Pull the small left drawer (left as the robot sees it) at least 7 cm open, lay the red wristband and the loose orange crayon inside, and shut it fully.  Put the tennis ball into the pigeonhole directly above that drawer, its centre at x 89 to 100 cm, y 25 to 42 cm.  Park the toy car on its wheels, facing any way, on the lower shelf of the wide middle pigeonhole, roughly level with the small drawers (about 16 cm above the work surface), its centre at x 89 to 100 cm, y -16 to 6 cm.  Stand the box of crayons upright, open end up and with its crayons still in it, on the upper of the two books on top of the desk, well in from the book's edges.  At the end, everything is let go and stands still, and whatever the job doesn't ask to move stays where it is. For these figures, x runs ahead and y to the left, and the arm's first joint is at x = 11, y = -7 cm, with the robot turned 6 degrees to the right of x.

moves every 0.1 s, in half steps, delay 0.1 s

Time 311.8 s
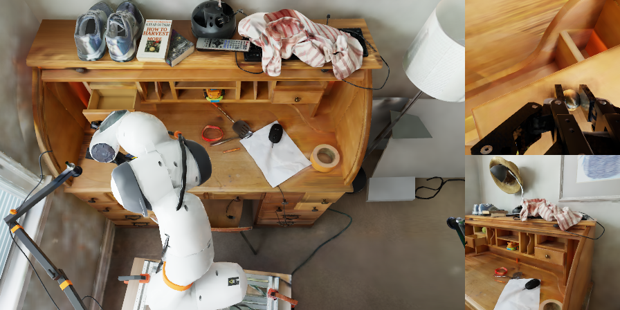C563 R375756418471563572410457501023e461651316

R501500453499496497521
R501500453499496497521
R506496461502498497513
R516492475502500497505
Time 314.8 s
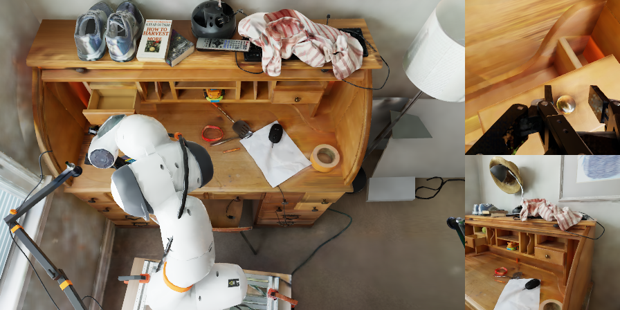C563 R375756412470563571409458500044e462648313

R562498468498516492484
R590500467497526489487
R607500466499530487500e521454445
R596496468499526487500e520460449
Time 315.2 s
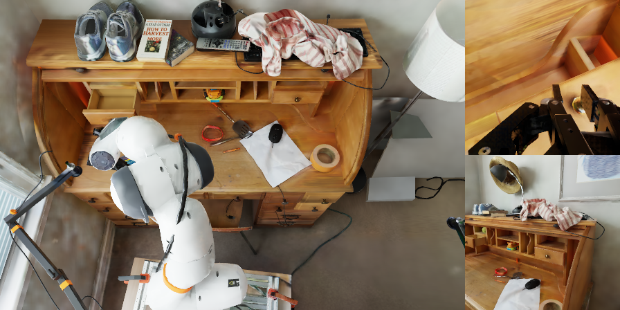C563 R381758411476565572409459506028e463647312

R602502470498526485500
R607508473496528483500
R613514474496532483500
R618518475495532482500
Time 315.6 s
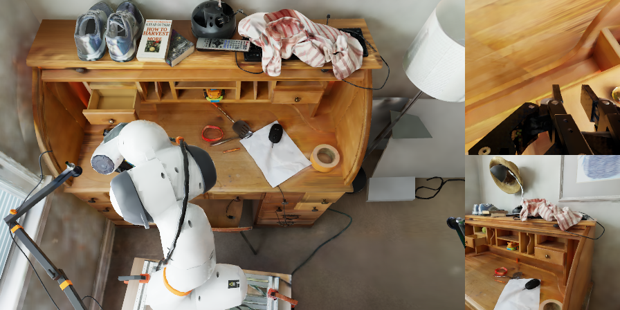C563 R392760410489567574409464519028e464644308

R621520477495534482500
R623520478495534482500
R594512479497524486500
R594512479494524487500
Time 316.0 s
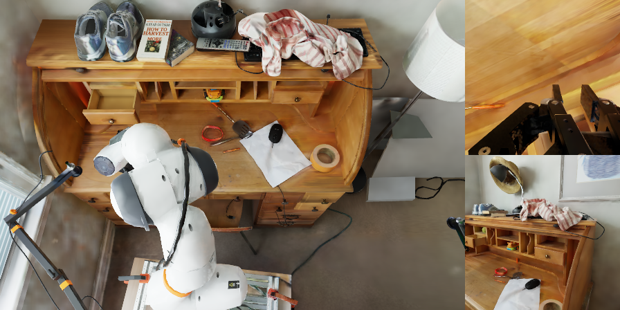C563 R406765410505568573411470534028e465643307

R598512479494526487500
R612516480492532486500
R589510478493524489500
R590510477492524490500
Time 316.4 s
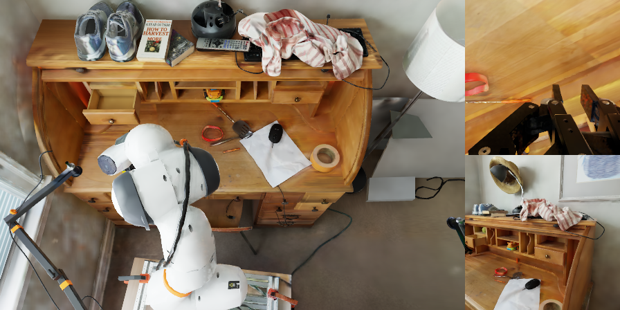C563 R417768410516569570415474545028e466643307

R597514478492526490500
R611518478490530489500
R587512479492522490500
R588514477492524490500
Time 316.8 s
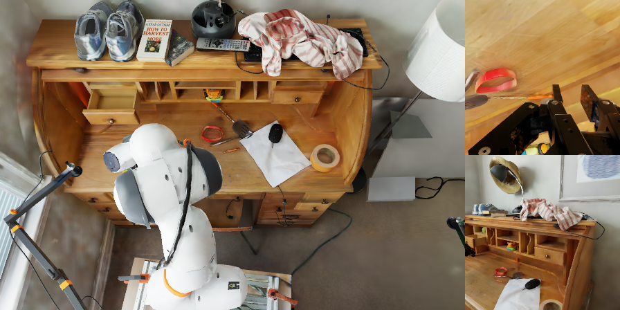C563 R429771409527570566420478556028e467643307

R592518478490526489500
R604524478490532489500
R581522480491524492500
R583526481489524491500
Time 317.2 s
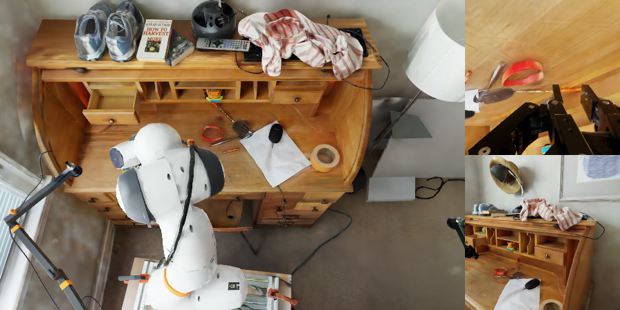C563 R441773409537570561427482566028e468643308

R587530482489526491500
R599532482489530491500
R575526486490524494500
R576528489491524492500
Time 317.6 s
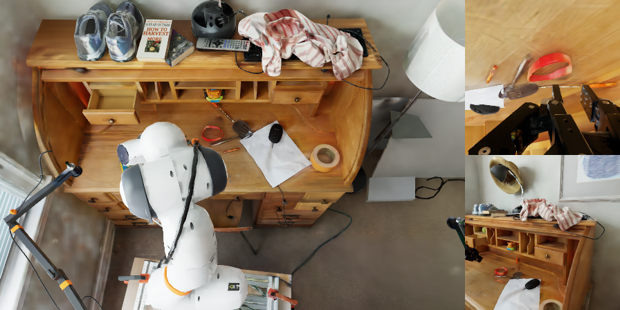C563 R452776408547570554435486575028e470644310

R581528492492526490500
R592532492491530487500
R571528493491524492500
R574530492491526492500
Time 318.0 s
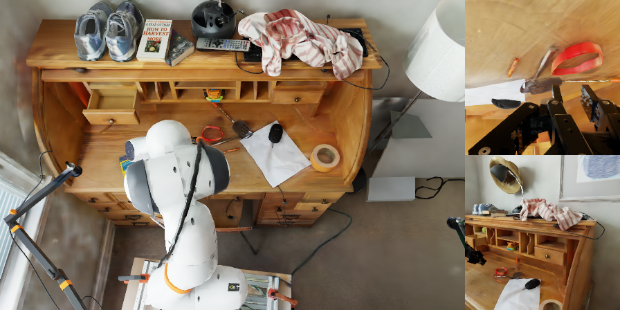C563 R464779408556568547443490582028e471646312

R580530493492528490500
R585530492493530489500
R582532493492530490500
R574532492494528491500
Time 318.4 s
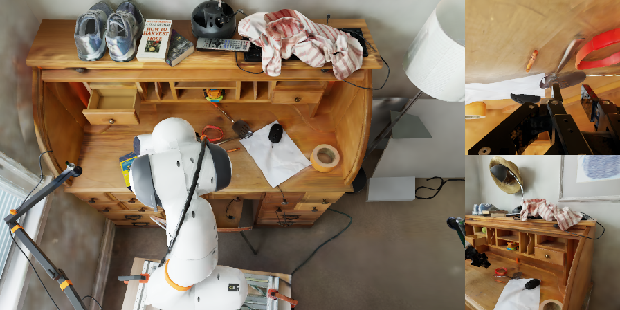C563 R475782409565565539453494588028e472649316

R562528492494524494500
R549524490496520495500
R540518490495518497500
R534514488495516497500
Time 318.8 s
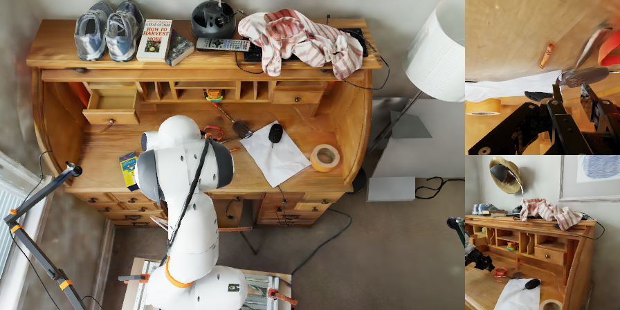C563 R483785409571563533461496592028e473653320

R529512488495514497500
R526512488496514500500
R527512487496514500500
R527512487496514500500
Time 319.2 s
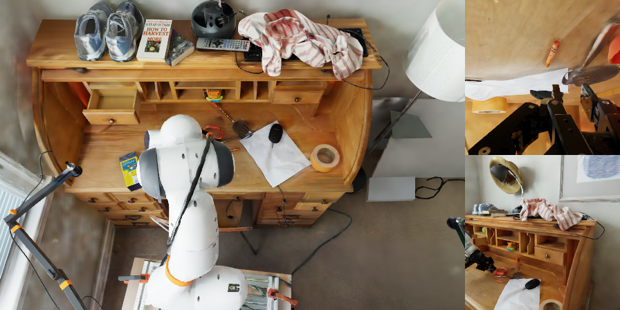C563 R487786410573561530464497593028e473655321

R523512486496512500500
R517510485496510500500
R512508484496510500500
R510506485496508500500
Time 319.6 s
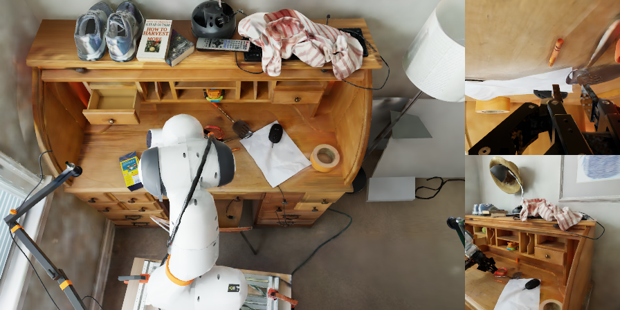C563 R489787410574561528467498594028e474656322

R508506484496508500500
R507506485496508500500
R506504487497506501500
R503504492
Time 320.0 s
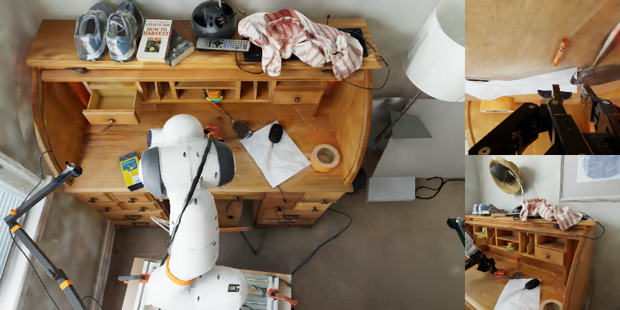C563 R490787409575561525469498595028e474656323

R500502496
hold
hold
hold
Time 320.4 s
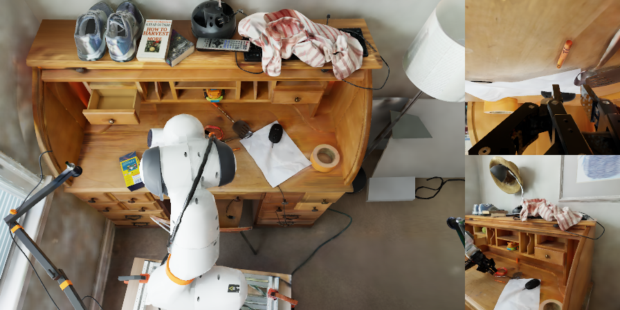C563 R490788408575561524470499596028e474656323

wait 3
R506512502
R515524502
R523542505
R527556510
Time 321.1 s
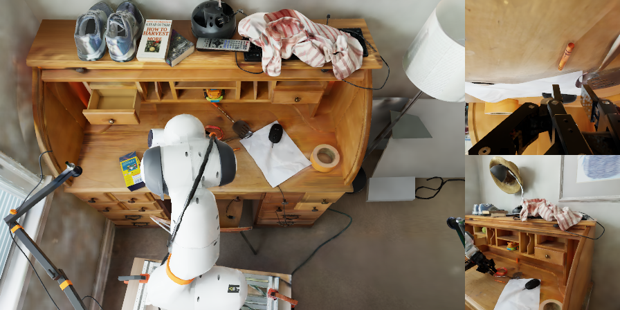C563 R491789407575562523471499596028e475657324

R528560515
R527562521
R518550521
R509538520505496503500
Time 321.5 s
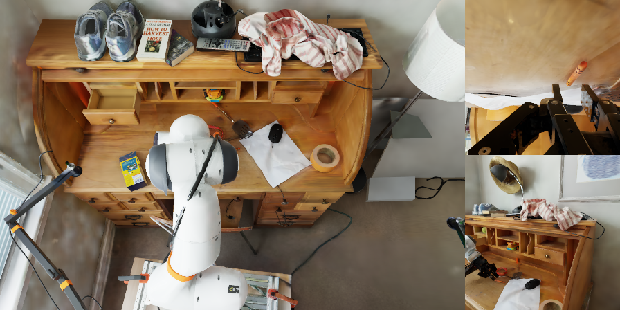C563 R495797407576561521472502596028e476661327

R502524520505496503500
R500514519505496503500
R500512519506494502500
R500512514506494502500
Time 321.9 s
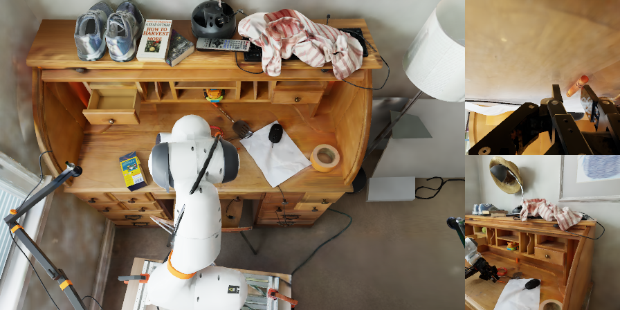C563 R495800408576561520473502596028e476664329

R500514514506494502500
R500514514506494502500
R500510514506496502500
R500508514506496502500
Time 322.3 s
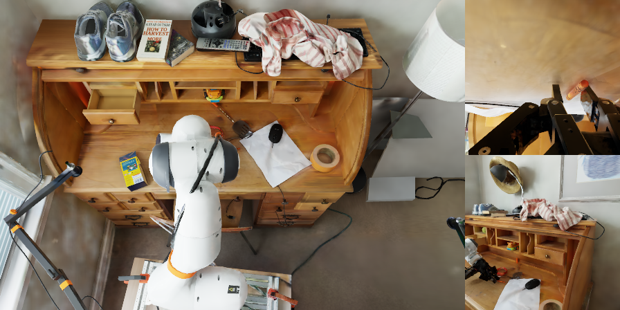C563 R495801408576561520472502596028e476665330

R500506514506496502472
R501506513506496502472
R500506512506496502475
R501508510505496503485
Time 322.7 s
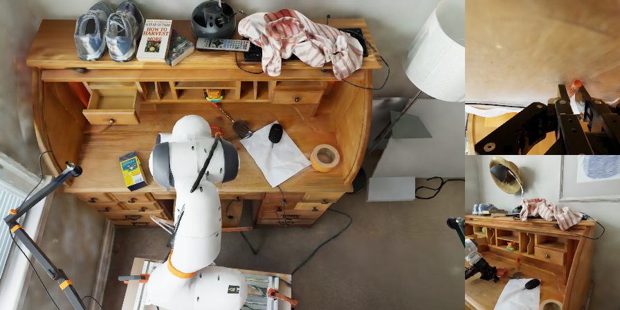C563 R496801408576561521472502596011e476665330

R498506506503496502493
R496506502502496501494
R496506500502498501494
R497506498
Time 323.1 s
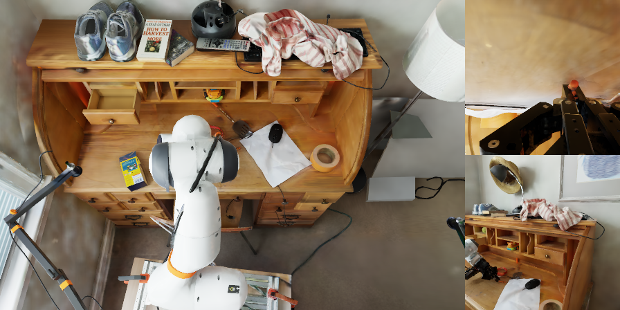C563 R496801410576561523471500596006e476665330

R495506497
R496506495
R496506495
R493484496
R492460497
R490442496
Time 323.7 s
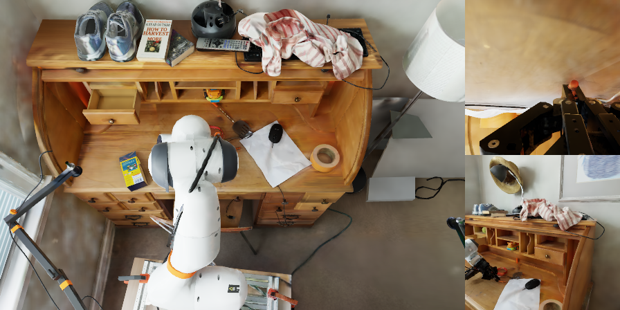C563 R496801410576561524471499596006e476665330

R490422494
R493428489
R495442482
R496458476493502500494
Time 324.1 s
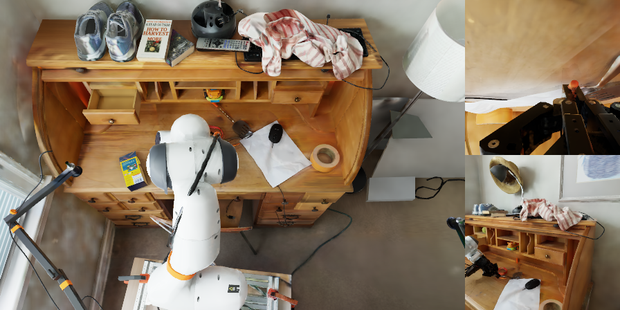C563 R495796413575561526470496595006e476663328

R498470473493502500494
R499474476493502500494e494474480
R499474476493502500494
R499474483
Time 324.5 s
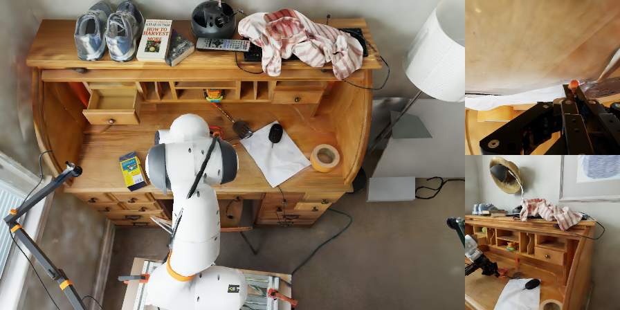C563 R494794411575561525470498595006e475661327

R500478488
R503486492
R503496495
R503504499
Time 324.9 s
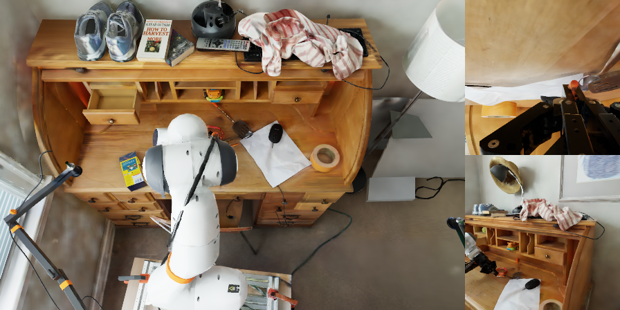C563 R494791409575562524470499596006e475658324

R503506502
R500506504
R498506506
R498506506
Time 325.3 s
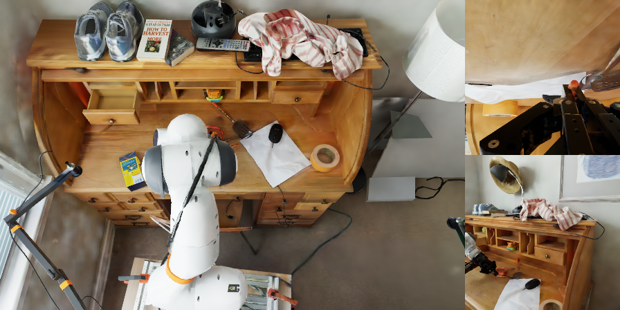C563 R495791409575562523470500596006e475658324

R498506506
R500506504
R500506504
R482492510499494502494
R463476514497486505494
R436452523493476507494
R415426527492468509494
R399402529491462511494
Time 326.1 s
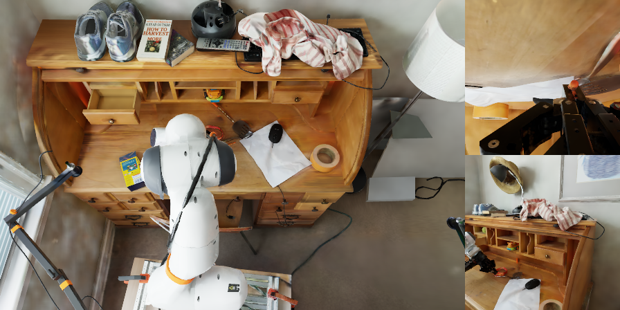C563 R489789411571565527464501593006e474656323

R392390525491458511494
R389386518488456511494
R392386510486454510494
R393392508486454510494
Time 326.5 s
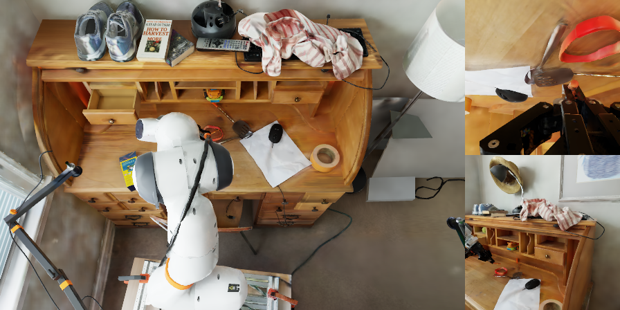C563 R471776419560571538445502583006e473650316

R396396508487454509494
R408412504490458508494
R417428500492462505494
R426440498493464503494
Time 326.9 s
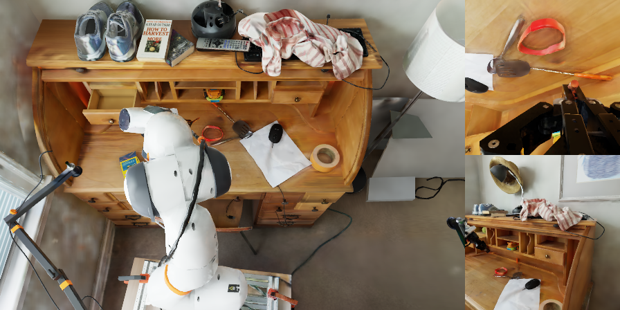C563 R453761422545576547427501569006e471644309

R455462493494476501494
R452466494496476500494
R446464496496474500494
R431458501496470500494
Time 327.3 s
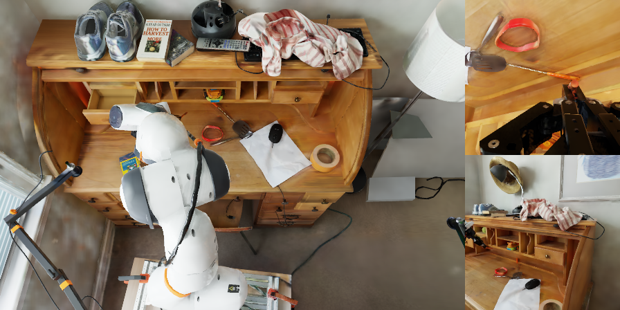C563 R443755423537578551418502557006e471642306

R448462500497478501494
R446460504498476499494
R440458505498474499494
R429456507498470499494
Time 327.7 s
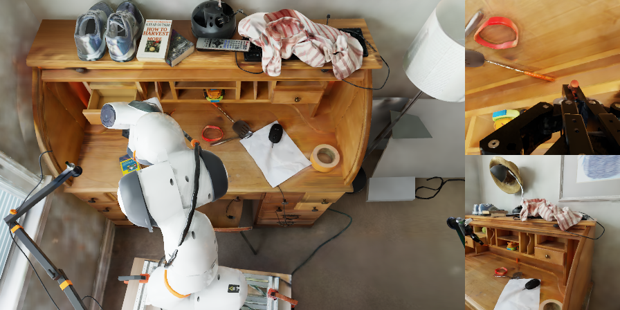C563 R432751424529579554411501546006e470641305

R447464505498476499494
R445462505498476499494
R437460506498474499494
R426456508497470501494
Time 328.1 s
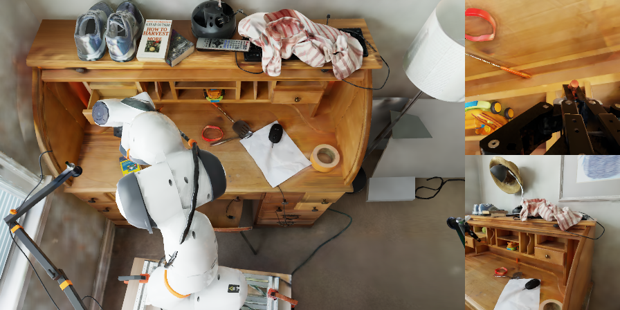C563 R422746425521579557406501534006e469641305

R444464507498478499494
R441466508498476499494
R435466509498474499494
R422464512497470501494
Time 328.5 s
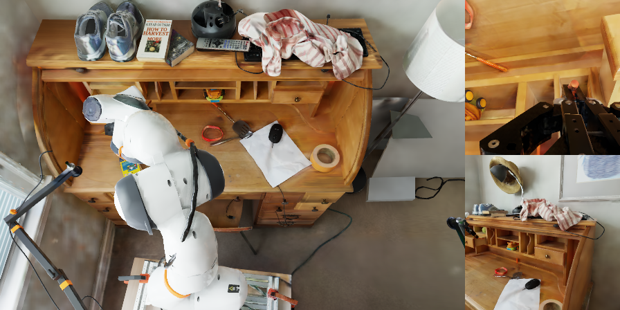C563 R412741426513580559402501521006e468641304

R440474512497476501494
R436478516497476501494e491512518
R430482522497474501494e490518524
R426484524497474501494
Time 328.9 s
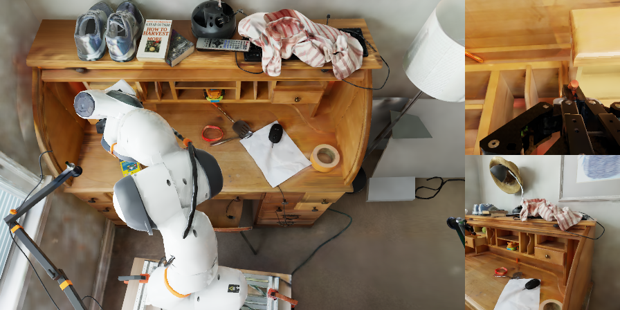C563 R402735427505580560400500508006e468641305

R421492535497476501494
R419502546497478501494
R430524555497484501494
R443544561497490501494
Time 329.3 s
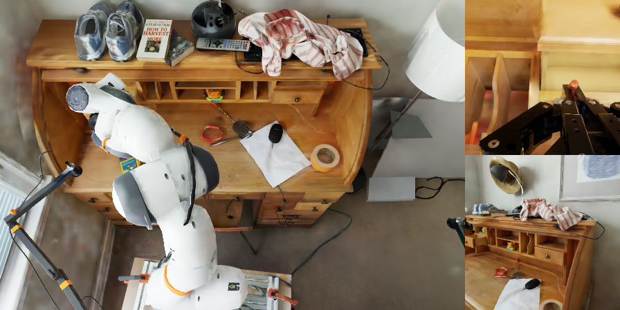C563 R391733430498580560400500496006e466644309

R462560557496494500494
R476566553
R488558545
R494548536
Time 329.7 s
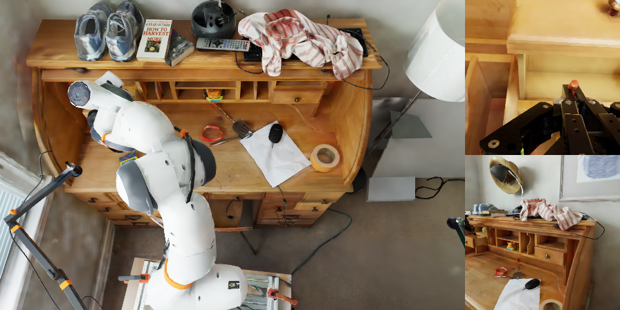C563 R386740436494582557400498493006e464651317

R497540531
R498536529
R498524525
R498522522
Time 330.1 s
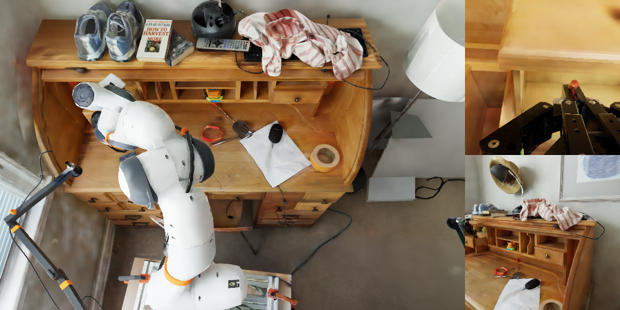C563 R385747439495582556400499492006e463656321

R499520521
R499520521
R499520521
R498516518
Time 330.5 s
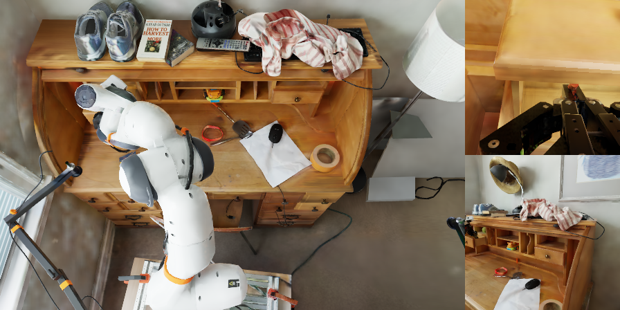C563 R385750440495582556400499491006e462658323

R499516516
R498516515
R499516513
R499512513
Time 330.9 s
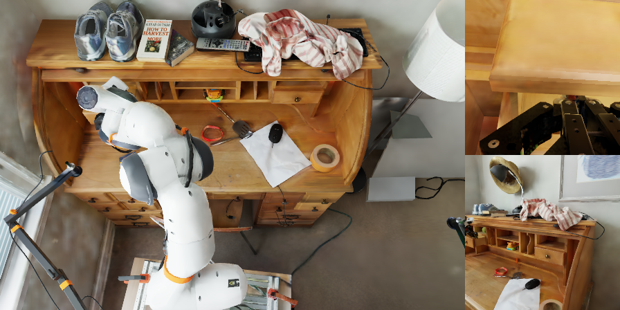C563 R385753441495582556400500491006e462659324

R500506512
R500502512
R500500512
R500498512
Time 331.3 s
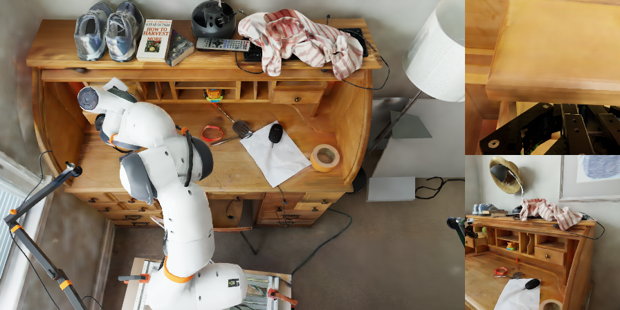C563 R385754441495582556400499491006e461660324

R500500512
R499500509503504499514
R500502507500502500513
R501502503500502500513
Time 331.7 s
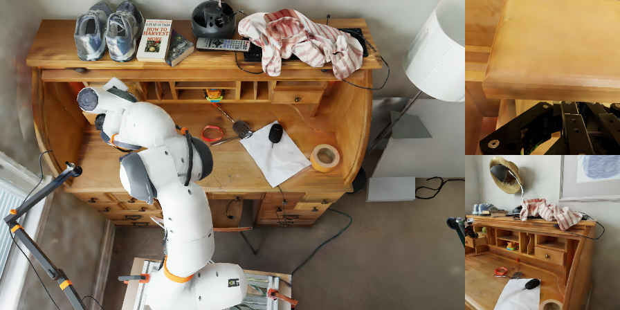C563 R385754442495581558400499492011e461661325

hold
hold
hold
hold
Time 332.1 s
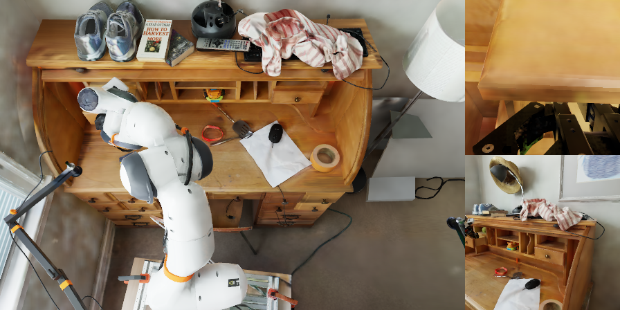C563 R385754443495581558400499493019e461661325

hold
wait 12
R501482491
R503468483
R505450473
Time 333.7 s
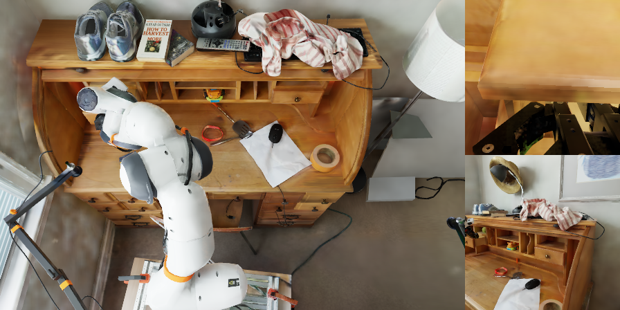C563 R384754442495581558400499493019e461661325

R510438461
R527434449496502500500
R544434441492504497500
R569446442489506498515
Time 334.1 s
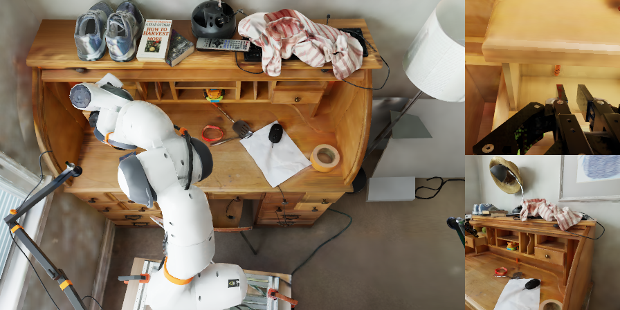C563 R384745440495581559400499494019e462656321

R589456445488508497515
R606478456487510499512
R612494464485512498500
R604506471486510500500
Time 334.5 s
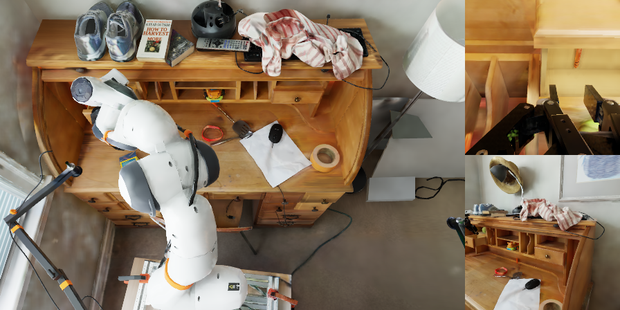C563 R394737436499583556400499500034e466649315

R599516475486510500500
R598522476487508501500
R598526479487508501500
R574520480492504502500
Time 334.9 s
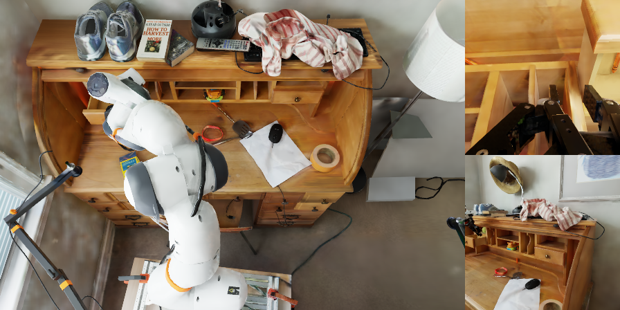C563 R409739435504586551400499508034e471646312

R571524481492502505500
R571528481494500506500
R580534482494500506500
R563526486496498507500
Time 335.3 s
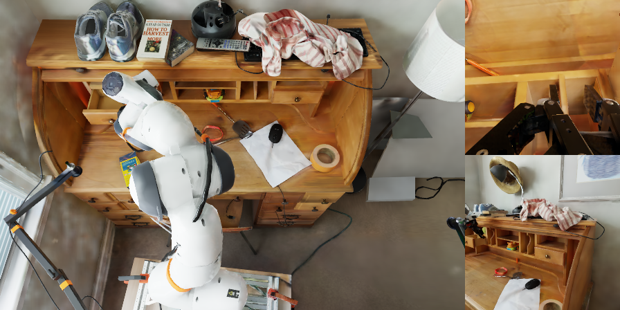C563 R421743434506588548401500512034e474645311

R563532486498496506500
R564536484500496507500e514490485
R574546483500494507500e516490486
R559534485500494507500
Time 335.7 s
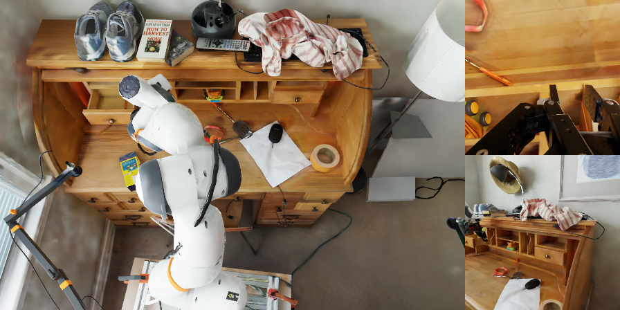C563 R430749434505589546401499513034e477645311

R562538484500494507500
R562540484503492507500
R569550484503492507500
R558542487503492507500
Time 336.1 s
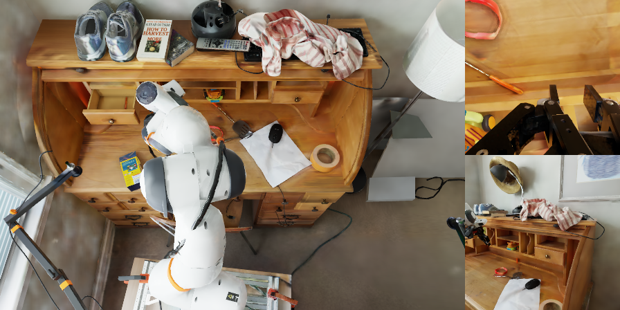C563 R440755433503589546401497512034e480645311

R561544489501492506500
R563548490500492504500
R571556493498490506500
R554548496498492506500
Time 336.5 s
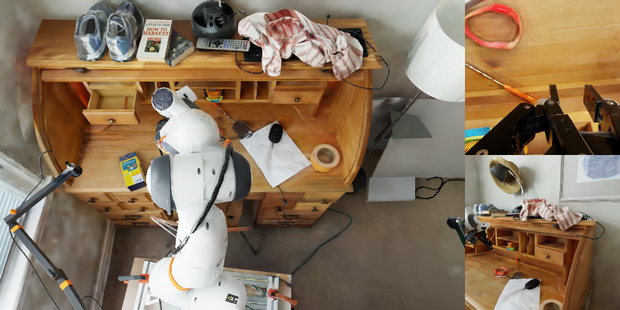C563 R449762431502589545401497511034e483646311

R560550498497492505500
R562550499495494504500
R569552499492494505500
R554542501494496506500
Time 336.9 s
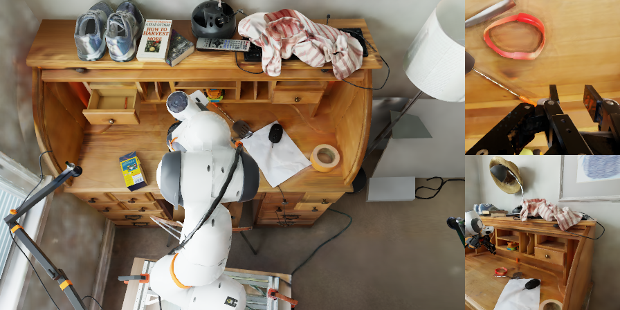C563 R460768430502591542401498510034e487648313

R558542501491498506500
R561542505489500507500
R568544505485500505500
R553536510488500504500
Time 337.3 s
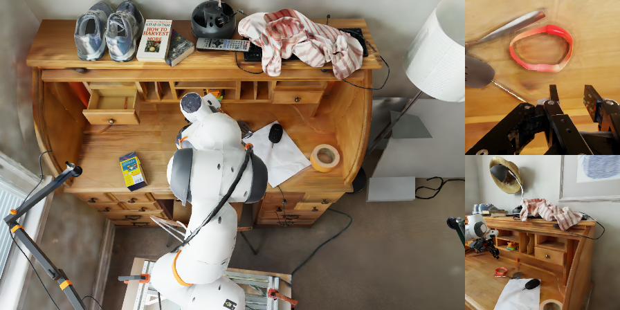C563 R470774428503593537401498511034e492650315

R547534511488500504500
R541532509488500504500
R541530509488500504500
R539526510491500504500e518524516
